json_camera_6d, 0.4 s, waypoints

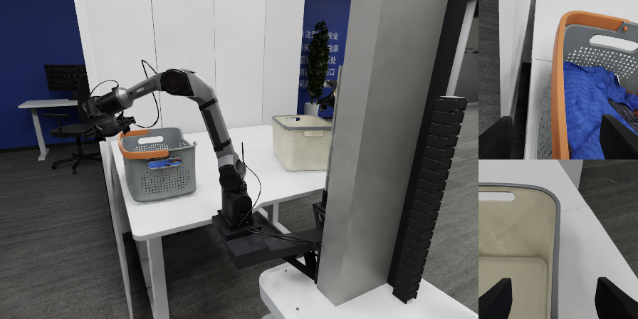R 431 -248 1351, -8 27 96, 99 -4 10, 61. L -441 -89 980, -24 22 95, 88 -37 31, 61. Camera 474, 0 -95 -32
{"right": {"position": [0.431, -0.248, 1.351], "rotation": [-0.068, -0.962, 0.264, 0.994, -0.044, 0.095], "gripper": 0.061}, "left": {"position": [-0.441, -0.089, 0.980], "rotation": [-0.414, -0.904, 0.109, 0.879, -0.365, 0.306], "gripper": 0.061}}

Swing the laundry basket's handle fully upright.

{"right": {"position": [0.431, -0.248, 1.351], "rotation": [-0.069, -0.962, 0.265, 0.994, -0.044, 0.096], "gripper": 0.060}, "left": {"position": [-0.441, -0.065, 1.015], "rotation": [-0.525, -0.816, 0.240, 0.846, -0.470, 0.253], "gripper": 0.060}}
